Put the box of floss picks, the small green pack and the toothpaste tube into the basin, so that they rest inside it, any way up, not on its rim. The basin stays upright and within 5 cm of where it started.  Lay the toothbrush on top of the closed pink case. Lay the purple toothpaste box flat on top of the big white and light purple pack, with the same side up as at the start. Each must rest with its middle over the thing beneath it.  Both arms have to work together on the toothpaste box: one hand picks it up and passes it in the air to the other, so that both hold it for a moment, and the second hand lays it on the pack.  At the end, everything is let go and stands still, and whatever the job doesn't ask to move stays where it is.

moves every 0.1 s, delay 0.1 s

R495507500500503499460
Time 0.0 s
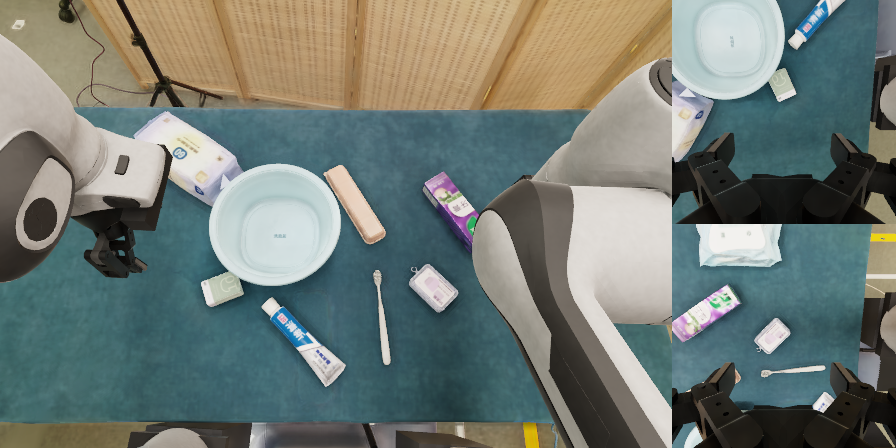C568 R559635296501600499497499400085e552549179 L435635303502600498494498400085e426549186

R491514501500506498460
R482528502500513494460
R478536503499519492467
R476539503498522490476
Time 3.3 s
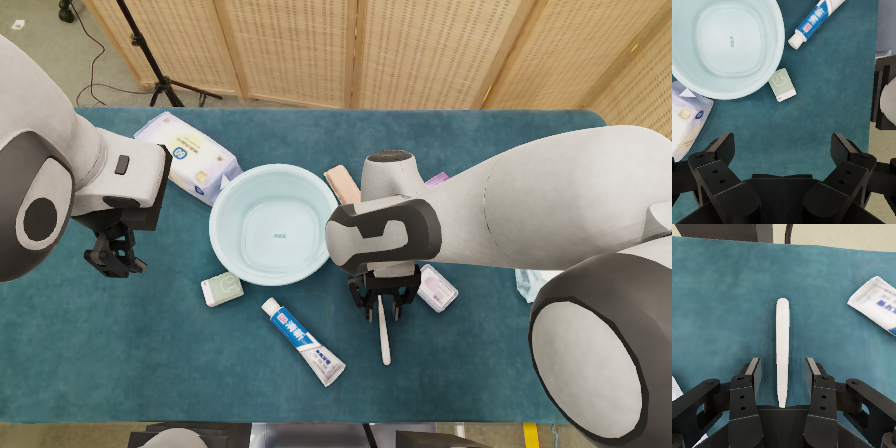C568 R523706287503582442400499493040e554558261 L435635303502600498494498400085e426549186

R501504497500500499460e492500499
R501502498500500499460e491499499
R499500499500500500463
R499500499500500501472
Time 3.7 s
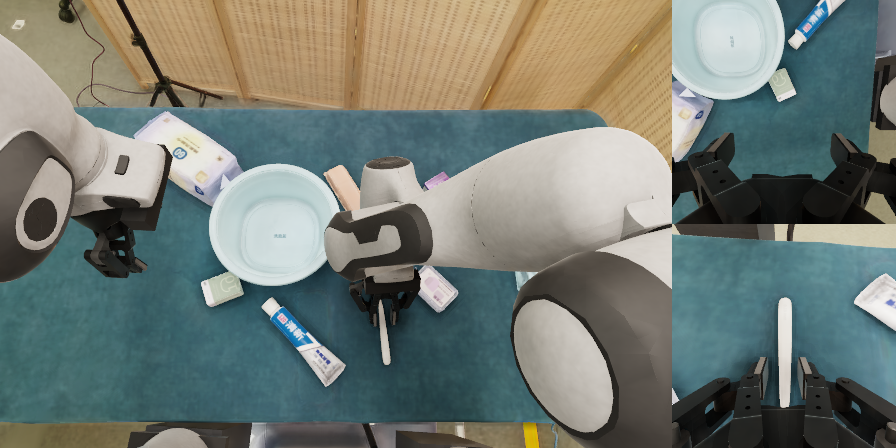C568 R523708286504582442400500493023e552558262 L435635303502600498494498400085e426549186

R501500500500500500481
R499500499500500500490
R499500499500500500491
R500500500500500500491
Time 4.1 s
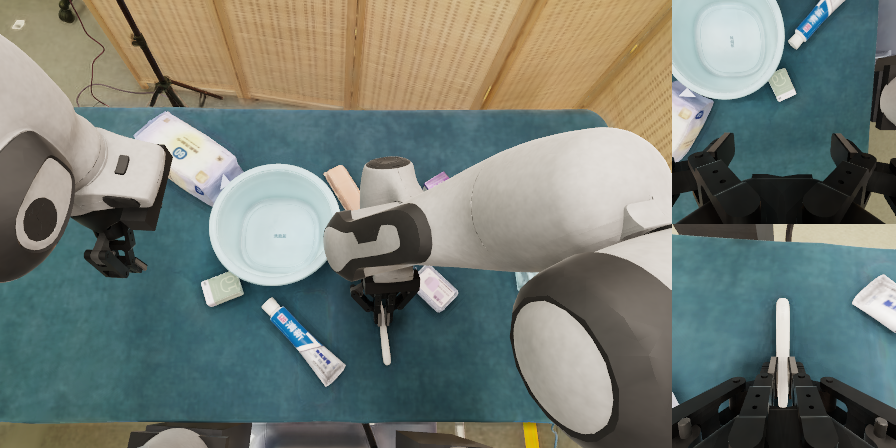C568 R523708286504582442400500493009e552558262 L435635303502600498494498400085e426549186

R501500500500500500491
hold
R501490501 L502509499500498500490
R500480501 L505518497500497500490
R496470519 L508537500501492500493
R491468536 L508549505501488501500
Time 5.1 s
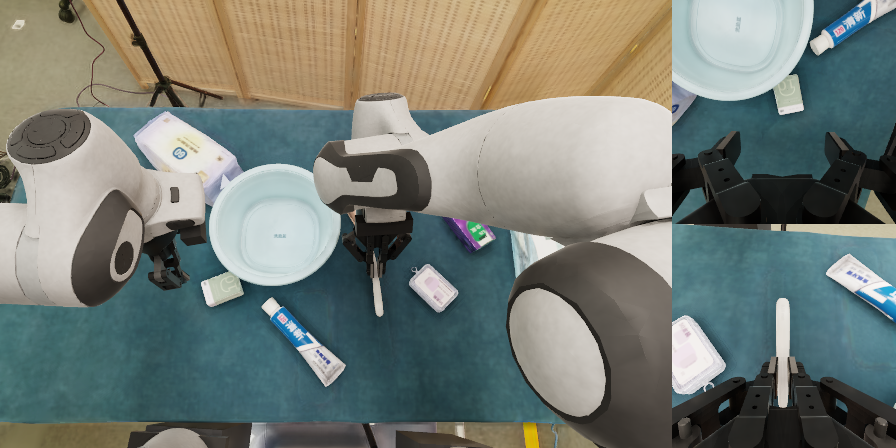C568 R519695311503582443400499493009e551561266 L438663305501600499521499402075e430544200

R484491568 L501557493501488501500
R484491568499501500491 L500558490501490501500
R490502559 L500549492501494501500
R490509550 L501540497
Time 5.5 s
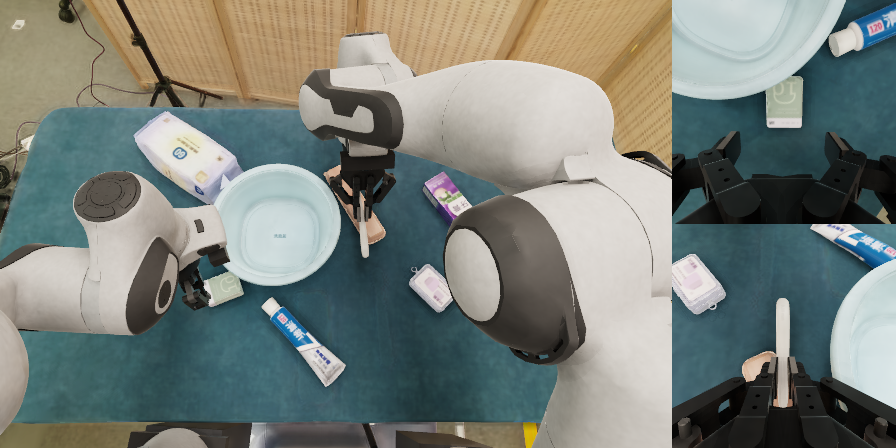C568 R513694339503582443400499494009e546576279 L438686301500600499537499407075e432542219

R492516527e482535517 L500524502
R495518513e484523509 L499515501
R499514501 L500504502
R499510502
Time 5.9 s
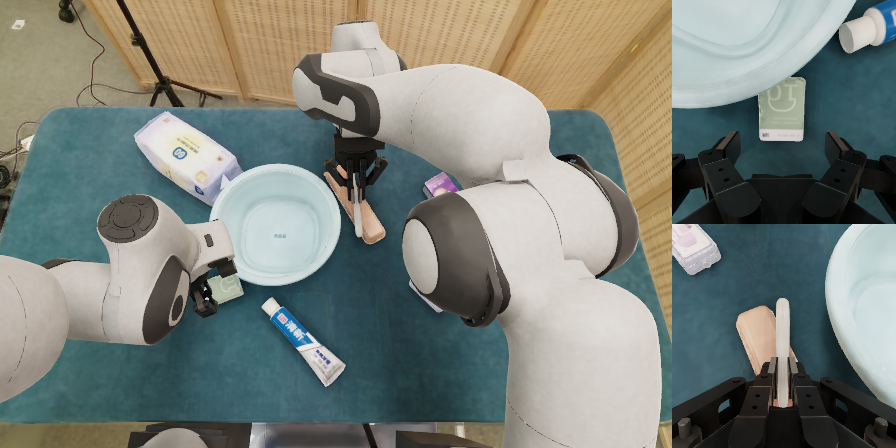C568 R511701349504582442400500494009e542590287 L438696300500600500538500408075e432542233

R500503501
hold
hold
hold
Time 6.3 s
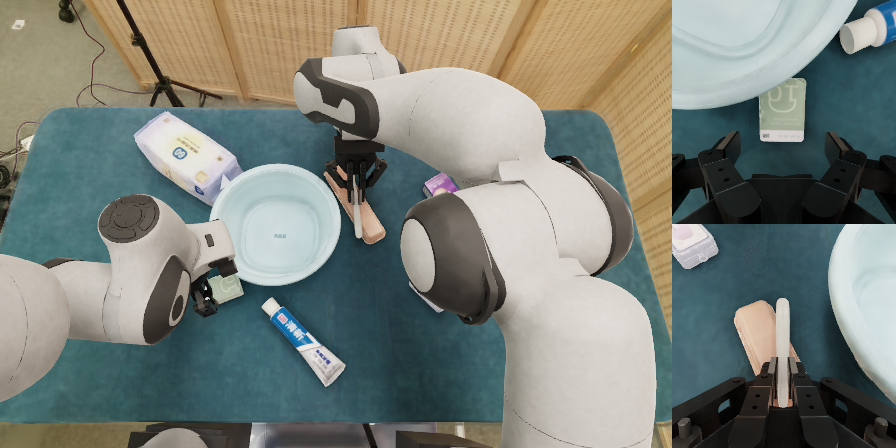C568 R511703349503582442400500494009e542591287 L438696301500600500538500408075e432543235

L499511501
L499522501
L500528501
L500524501
L499515502
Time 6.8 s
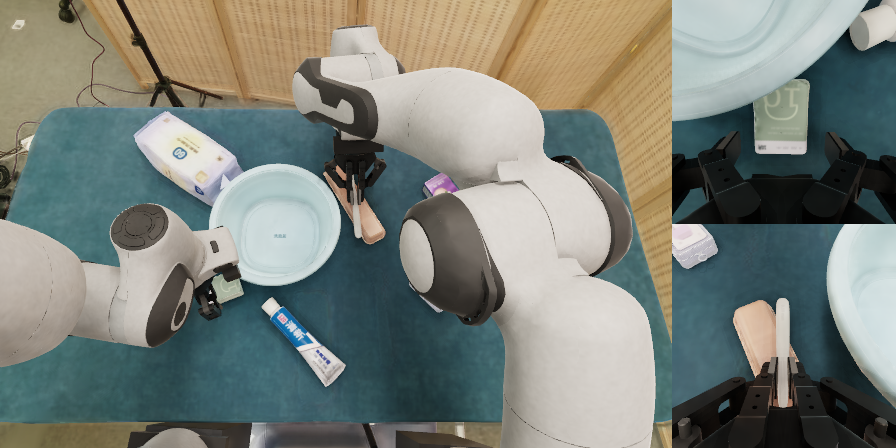C568 R511703349503582443400500494009e541591287 L438704300500600499538500408075e431545245

L499510501
L501505501500500500460
L501502500500500500460
L499500501500500500460
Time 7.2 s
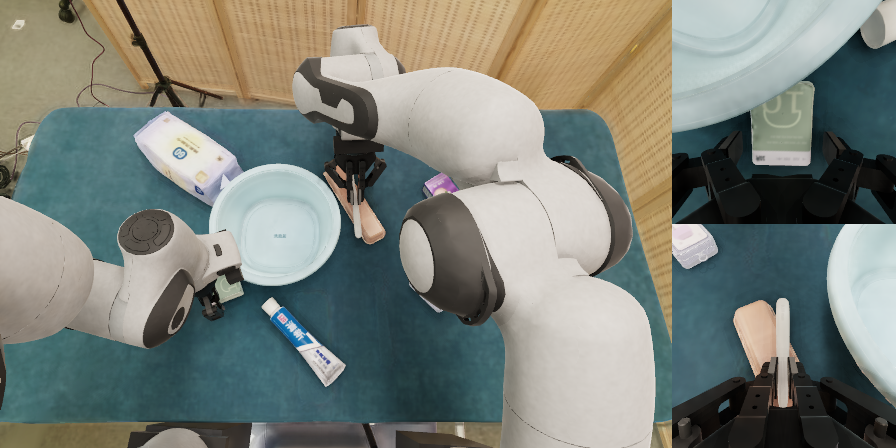C568 R511703349503582442400500494009e541591287 L438708301500600500538500408067e430548252

L499500500500500500460
L499500500500500500460
L499501500500500500460
L499501499500500500460
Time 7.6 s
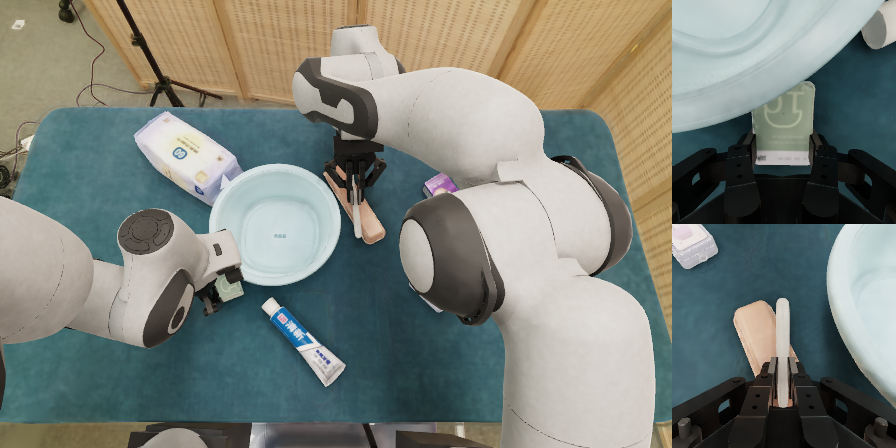C568 R511702349503582442400500494009e541591287 L438708301500600500538500408042e430548252

L499501499500500500460
R500500501500500500521 L497496492500500500460
R500500501500500500521 L494491484
R500493506500500500521 L488475483
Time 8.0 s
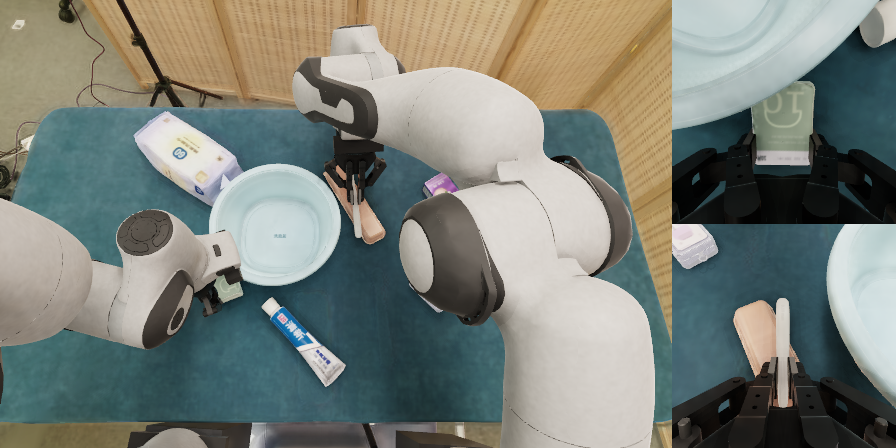C568 R511702349503582442400500494013e541592287 L438707299500600500538500408042e430547248

R500486510500500500512 L485462489
R506476513501499500500 L487449511500499500490
R513473512503498500500 L491446526500497500490
R532480499507494500500e507463483 L501451544499497499490
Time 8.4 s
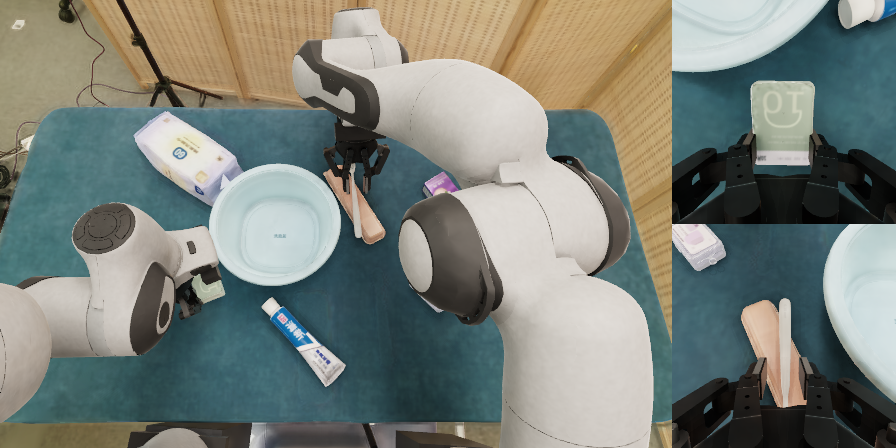C568 R512696354504582444400500493030e542590286 L432691300499600501540501408042e433542227

R547486487510491501500e513446471 L508459548498497499490
R554495477514490502540 L517470554499497500490
R550498477515489503540 L521476557499497501490
R548499477516488504540 L525481557499497500490
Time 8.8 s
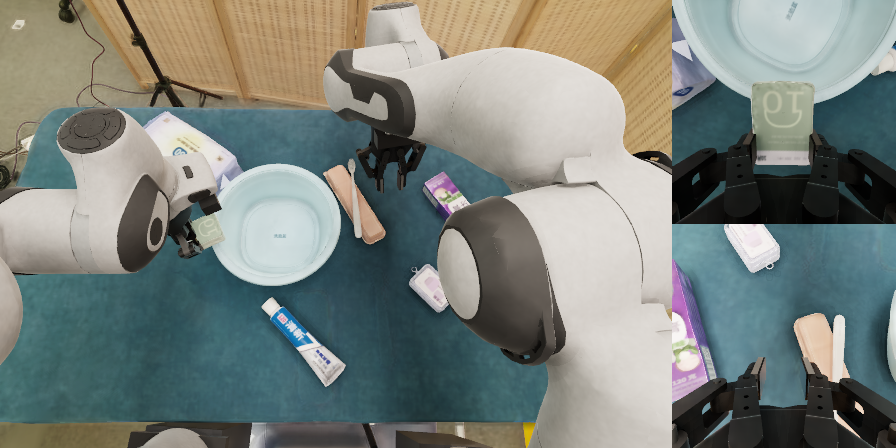C568 R531690350508590458402500480036e547572275 L437674321500600501544501410042e433542226

R548499478516488504537 L525483557499497500490
R549497478516488505529 L528483557499496500490
R549497478515488506520 L531484556499496500490
R549499479514488506512 L535487550499495500490
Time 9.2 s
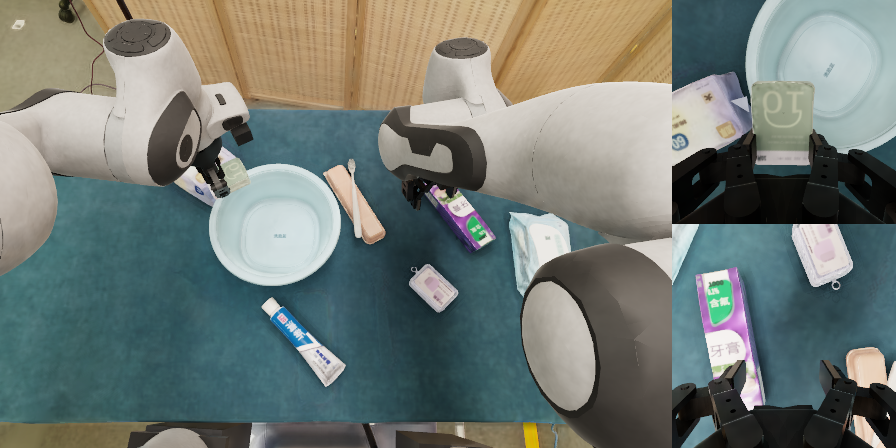C568 R551688341508598481407500462070e554556259 L448667345500600500549500413042e432545243

R550501478513489506500 L534491544499494501490
R540509481510492505500 L529507523500495501490
R530515485507494504500 L522521507500495500490
R511517493503497502500 L508541480500495500490
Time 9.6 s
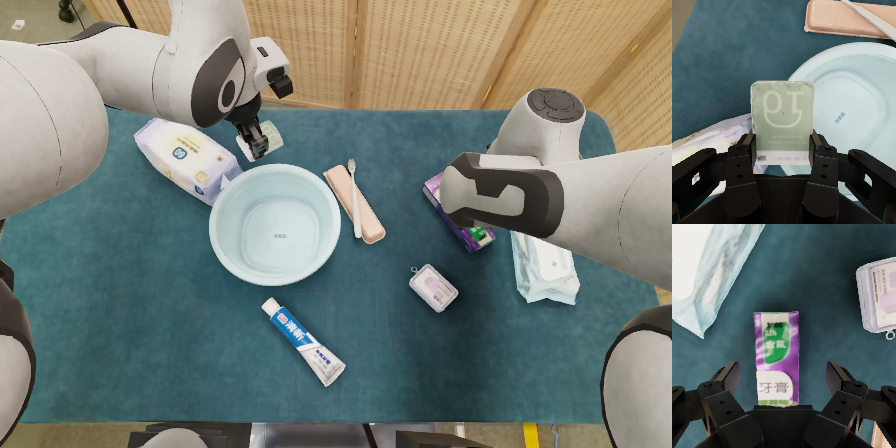C568 R571690333502600498413500450078e560550248 L462667359500600500556500417042e433550256

R503514498 L501549469500496500490
R498506501 L496553460501497500490
L494551461
L493545469
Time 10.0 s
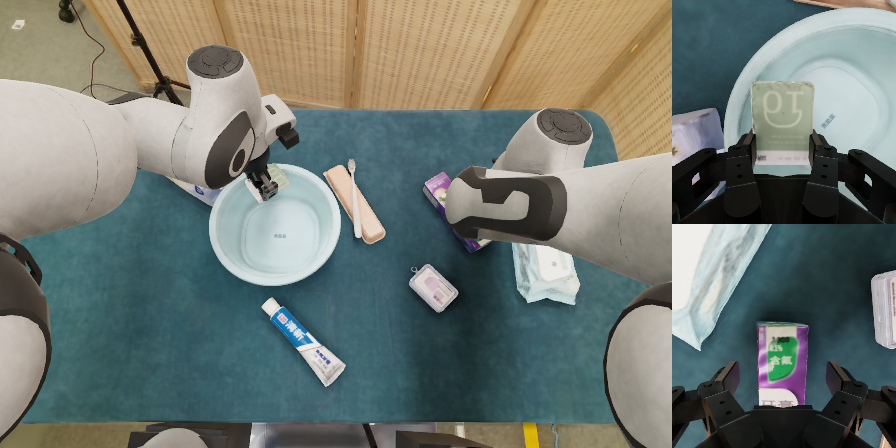C568 R573695332500600499414500449078e562551250 L462687346500600499560499420042e434551259

L495540477
L498529491
L500523497
L500515501
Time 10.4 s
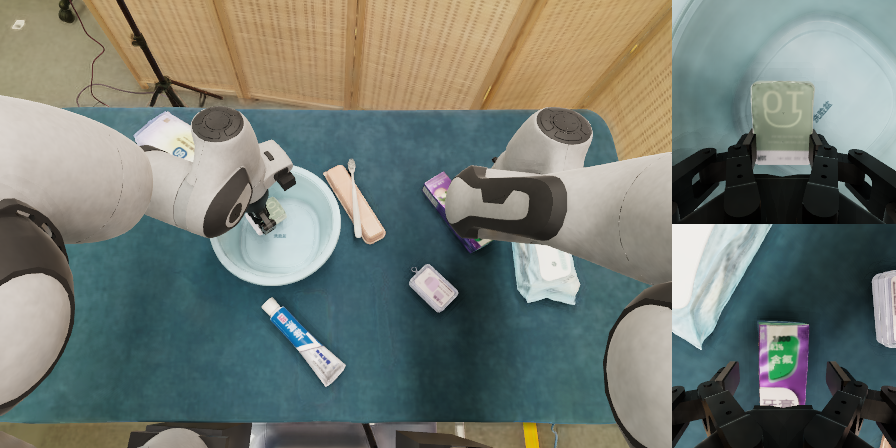C568 R573695332500600499414500449078e562551250 L460702337500600499560499420042e434554265

L500511501
L500505502
hold
hold
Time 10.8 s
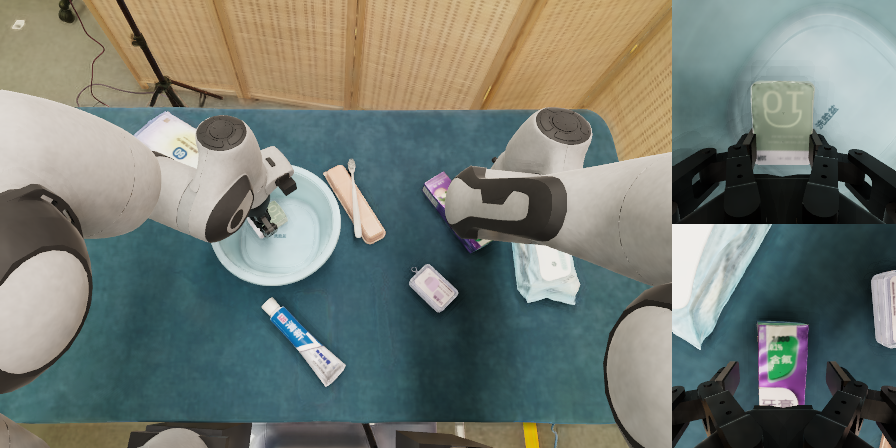C568 R573695332500600499414500449078e562551250 L460706337500600500560499420042e434557268

hold
hold
R501510499
R501520498
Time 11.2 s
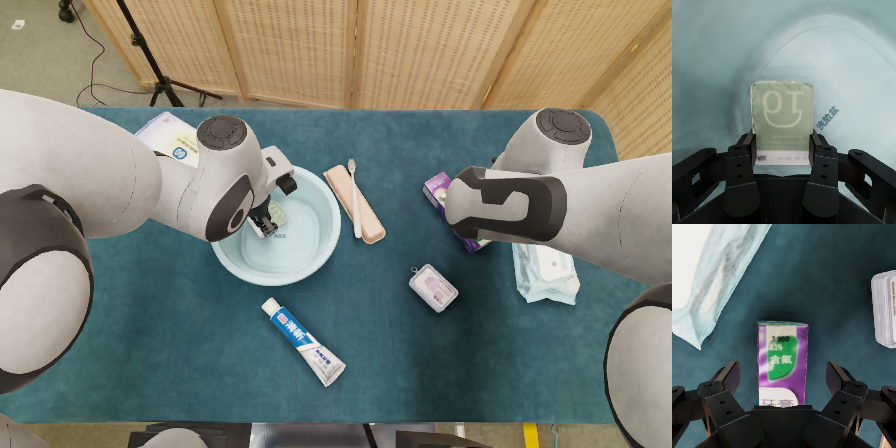C568 R573695332500600499414500449078e562551251 L460706338500600500560500420042e434557268

R501527499
R501526501
R501516502
R501511502
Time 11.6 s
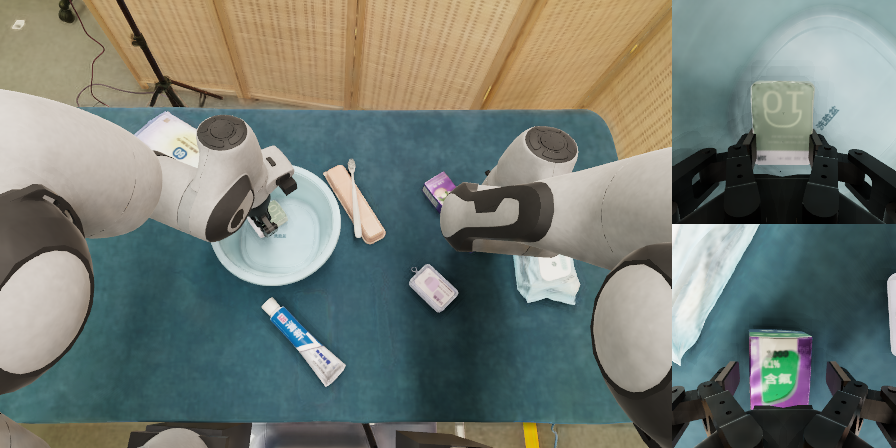C568 R573704331500600500414500449078e563555257 L460706338500600500560500420042e435557268

R501505502500500500460
R501503502500500500460
R501501501500500500460
R501501501500500500460
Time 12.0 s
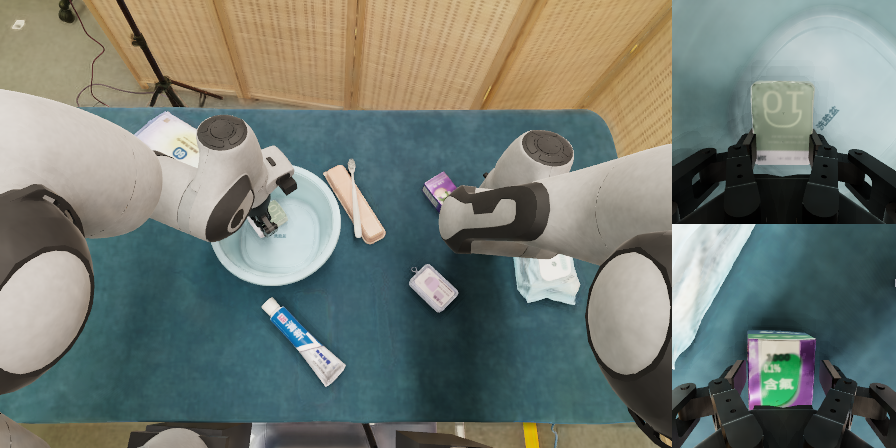C568 R573706331500600500414500449061e564556258 L460706338500600500560500420042e435557268

R501501501500500500460
R501502500500500500460
R500502500500500500460
R500502500500500500460
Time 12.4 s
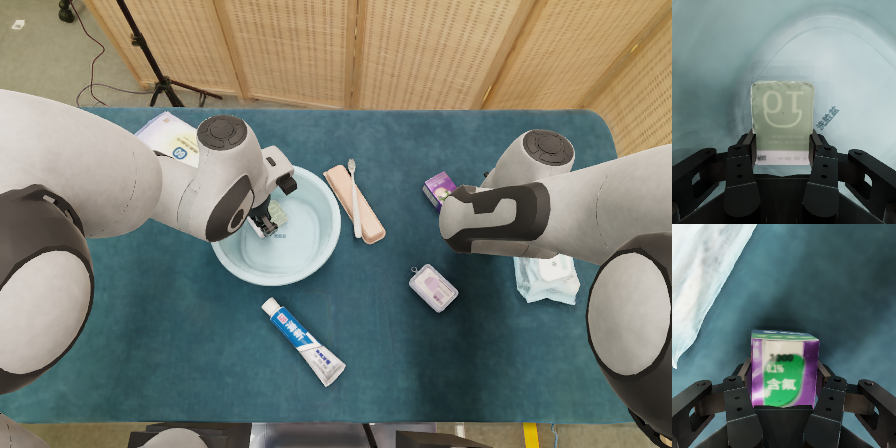C568 R573706331500600500414500449049e564556258 L460706338500600500560500420042e435557268

R500502500500500500460
R500502500
R499492500 L500499500500499500514
R499482500 L500499500500499500514
R482467505500498500490 L500490499500500500514
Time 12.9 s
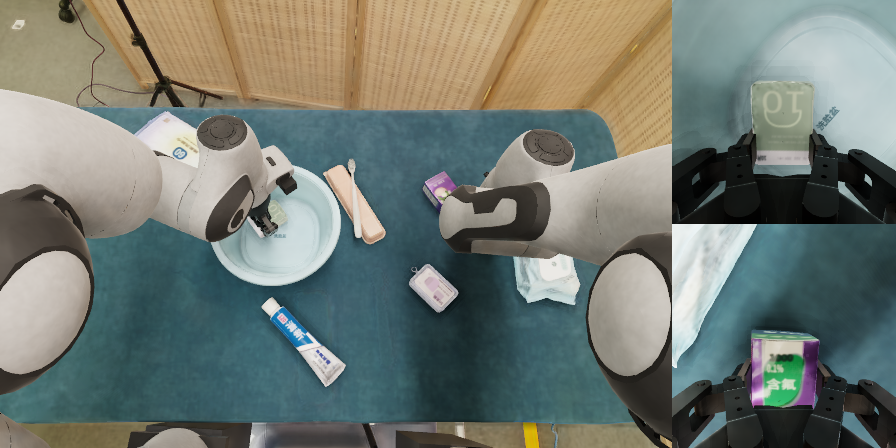C568 R573705331500600500414500449049e563555257 L460706338500600500561500420044e435556267

R465460509500495501490 L500481499500500500508
R445467514499492501490 L500460498
R441476517499491500490 L500447498
R442482519500491500490 L498437499499500500530
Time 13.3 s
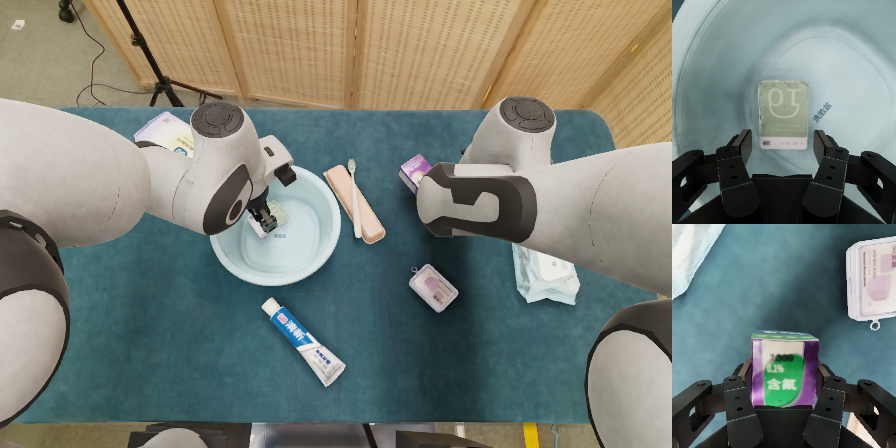C568 R557691336500600500419500441049e558550250 L460695338500600501561501420055e434552260

R443481518500490500490 L498436499499500500530
R444481517499489500490 L493447509501508496527
R442481519499488499490 L487456518503517492518
R442481520500488500490 L479472526504521488510
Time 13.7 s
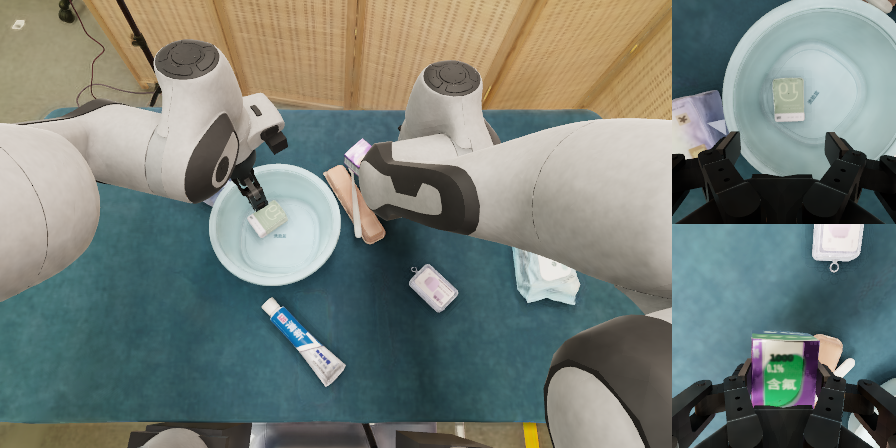C568 R531683343500600500431500428049e552551251 L458670341503600503553501415079e434545242

R443481519500488500490 L478478528504523488500
R444481518500488500490 L481482529504524486500
R443481518499488499490 L482485530502525486500
R441481519499489500490 L479488531501526485500
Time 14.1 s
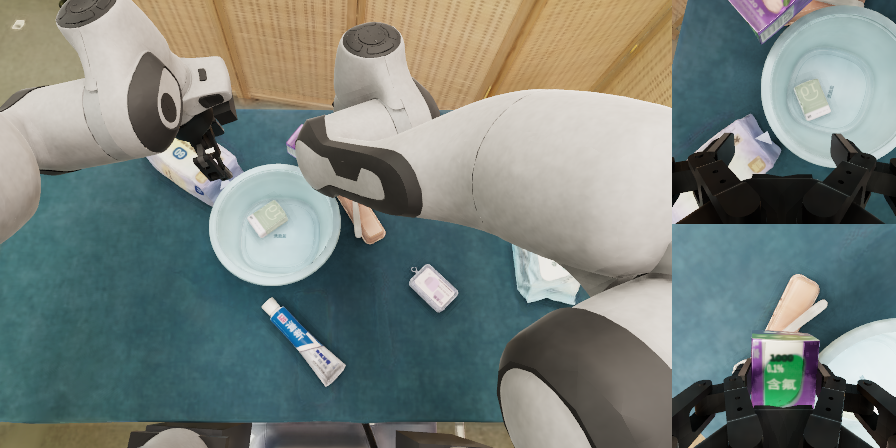C568 R507676351500600500445500416049e546554256 L449660353521598505520501402085e430545244

R442480520499489500490 L478490533500526485500
R442480520500490500490 L478490534498524485500
R441481519500491499490 L477491536497524486500
R447492517500493499490 L479493534497519489500
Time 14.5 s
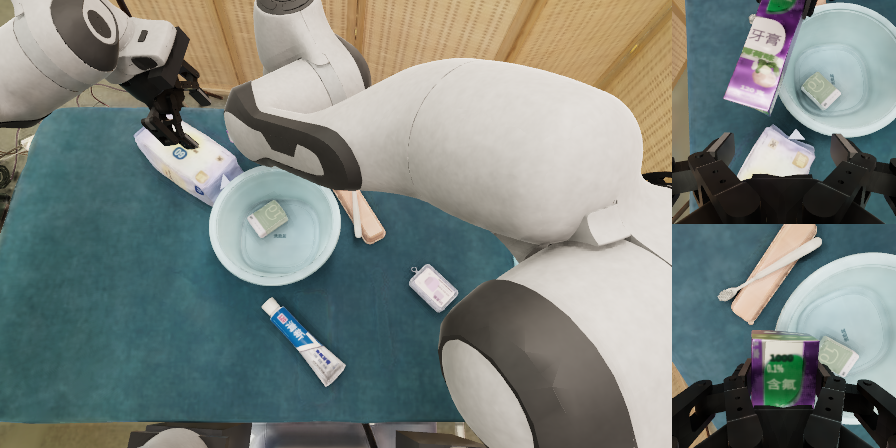C568 R481668359500600500460500408049e539561263 L439656366540591493482500402085e424552259

R456502515499495499490 L481495531497514492500
R478511510 L493501516499508496500
R492511506 L502505506499503499500
R502503501 L505505499
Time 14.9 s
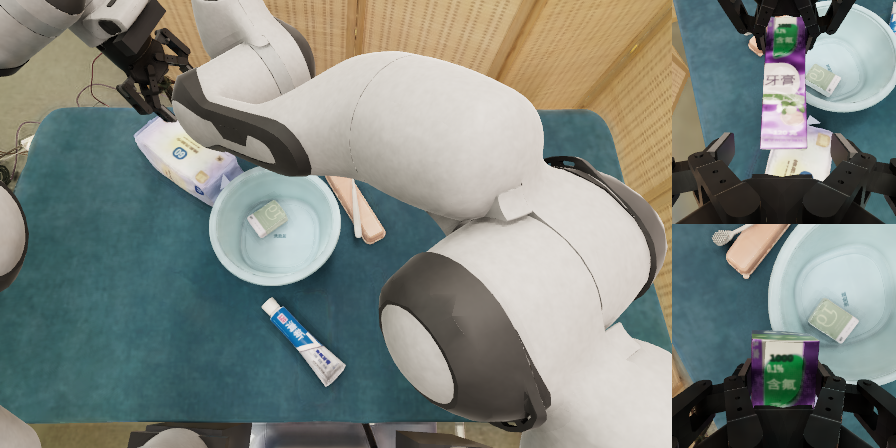C568 R466670364500600499466499406049e532570271 L433656376547587482466499406085e418562274

L502501500
R500497500
R500498500
R500498500
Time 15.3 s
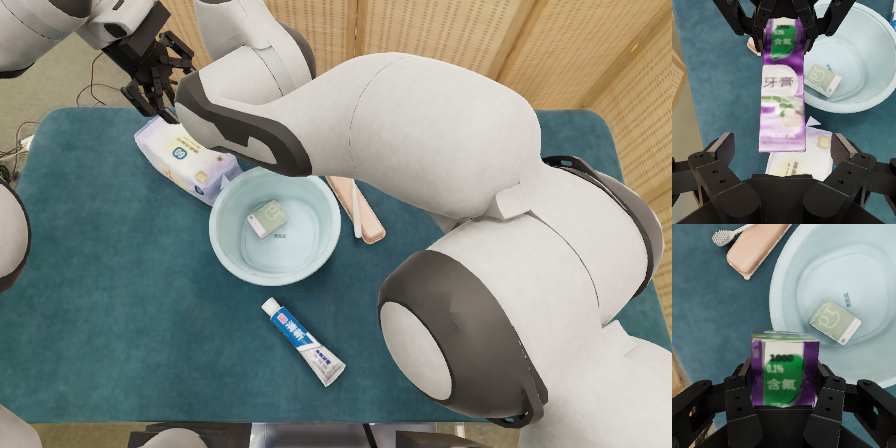C568 R466671364500600499465499406049e532570271 L434656376546587482465499406085e418562274

R500498500
hold
hold
L506511498
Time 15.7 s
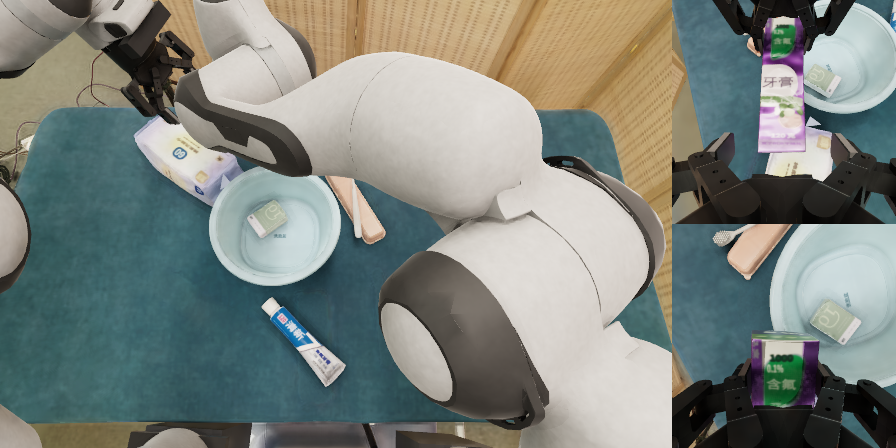C568 R466671364500600499465500406049e532570271 L434656376546587482465499406085e418562274

L512522496
L515529496
L514526498
L509516499
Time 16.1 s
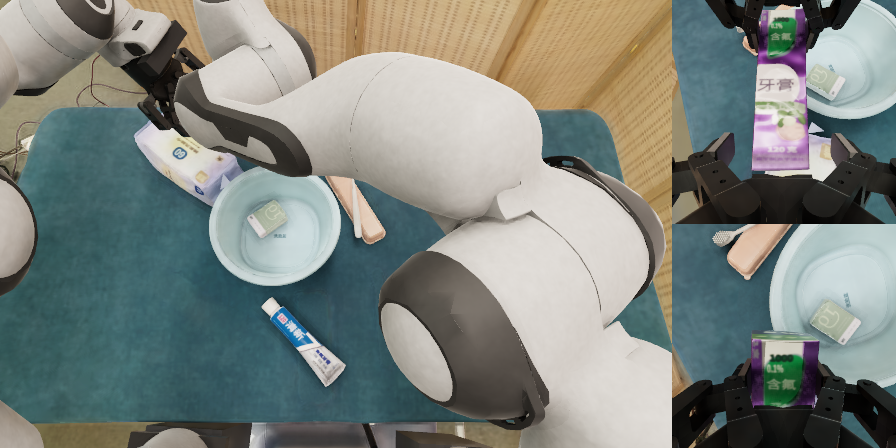C568 R466671364500600499465500406049e532570271 L438665374546587482465499406085e419563275

L507511499
L504506500501499499460
L502503501501499499460
L500501501500500499460
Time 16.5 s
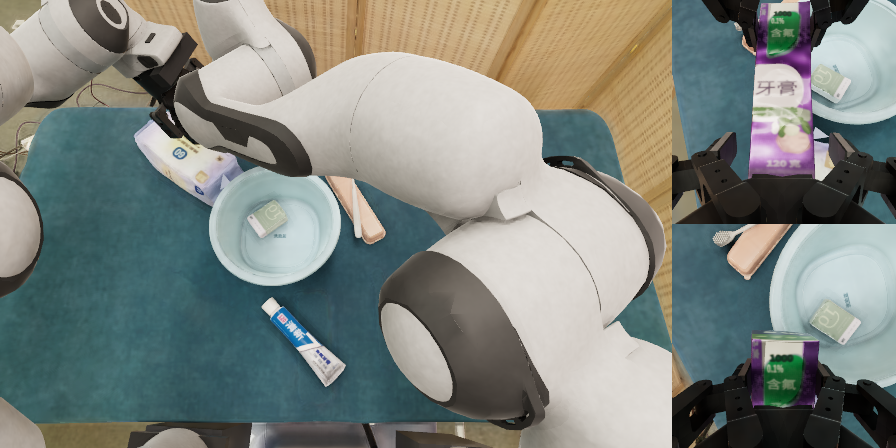C568 R466671364500600499465500406049e532570271 L441669373547587482466499406077e419563275

L500500500500500500460
L500500501500500500460
L500501501500500500460
L500501500500500500460
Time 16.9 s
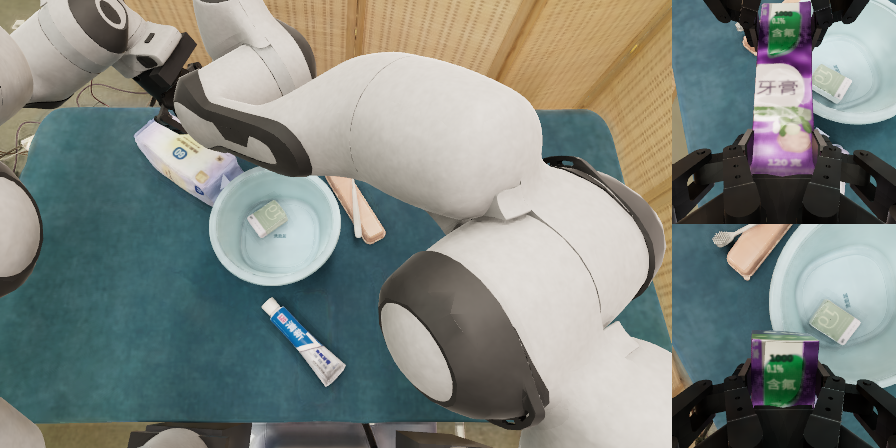C568 R467671364501600499465499406049e532570271 L441669373547586482465500406047e419563275

L500501500500500500460
L500501500500500500460
R499499500500500500536 L500501500500500500460
R499499500500500500536
